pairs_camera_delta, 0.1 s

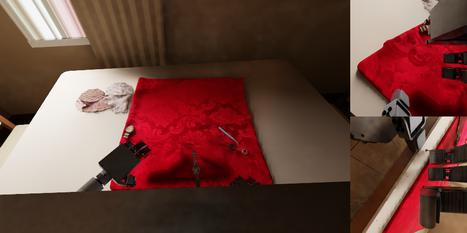R 269 325 654, -25 15 96, 13 98 -12, 19, tips -60 -76 128, -62 -101 125, -38 -115 123, -6 -90 63. L -168 206 638, -5 60 80, 21 -77 60, 85, tips -58 67 139, -76 160 130, -56 189 129, -11 105 32. Base. Camera 717, -2 -62 -78

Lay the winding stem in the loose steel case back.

R: grip=+1 ring ring_x=+0 ring_y=+0 ring_z=+0 | L: position x=+0 y=+0 z=+0 rotation rx=+0.0 ry=+0.0 rz=-0.1 grip=+2 thumb thumb_x=+0 thumb_y=+1 thumb_z=+0 index index_x=+0 index_y=-1 index_z=+0 middle middle_x=+0 middle_y=+0 middle_z=+0
